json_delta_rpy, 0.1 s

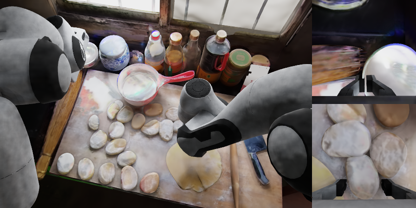R 451 -20 14, 0 0 -100, 100 3 0, 64. L 622 449 42, 18 -1 -98, 98 0 18, 3. Camera 85 23 889, 44 9 -89, 20 -98 0

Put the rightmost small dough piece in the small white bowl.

{"right": {"position": {"x": -0.3, "y": 0.1, "z": 0.2}, "grip": 0.74}, "left": {"grip": 0.00}}
